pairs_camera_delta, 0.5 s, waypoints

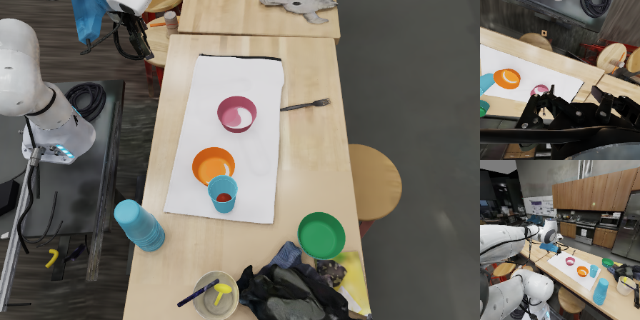R -238 -298 871, 13 30 94, -28 -90 33, 88. Camera 902, 0 -45 -89

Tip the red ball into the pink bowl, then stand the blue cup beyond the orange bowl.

position x=+32 y=+39 z=-10 rotation rx=+1.6 ry=-1.8 rz=+8.5
